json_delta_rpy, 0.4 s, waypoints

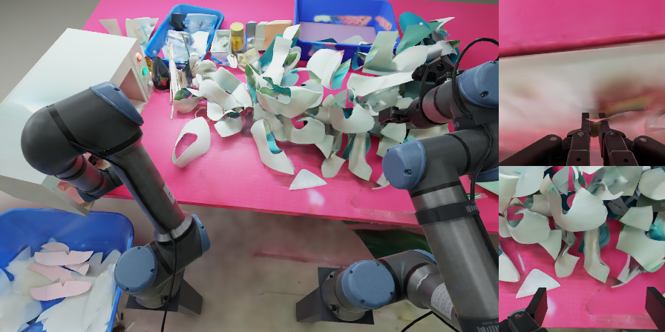R 376 -373 415, 47 -1 -88, -3 -100 0, 87. L 457 658 29, 18 68 -71, -96 26 0, 10. Camera -140 3 1012, 51 2 -86, 6 -100 1

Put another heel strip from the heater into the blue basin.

{"left": {"position": {"x": 2.0, "y": -14.3, "z": 18.4}, "grip": 0.00}}
